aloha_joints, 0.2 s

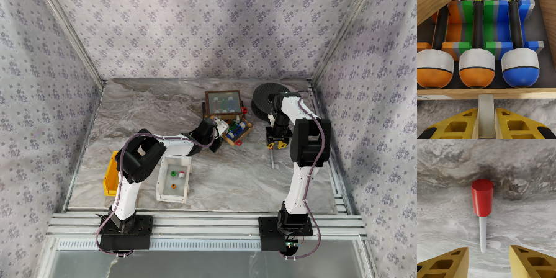R joints 0 121 91 -77 0 -1, 328 -302 57, -29 0 -96, 1 -100 0, 31. L joints -45 120 69 8 2 1, 380 -57 33, 50 -51 -70, -71 -70 0, 10. Camera -138 -15 952, 49 1 -87, 1 -100 0
[-0.781, 2.102, 1.200, 0.131, 0.037, 0.023, 0.11, 0.004, 2.114, 1.595, -1.347, -0.007, -0.018, 0.34]

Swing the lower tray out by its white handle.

[-0.713, 2.038, 1.117, 0.077, 0.269, 0.248, 0.04, 0.004, 2.114, 1.595, -1.347, -0.007, -0.018, 0.35]
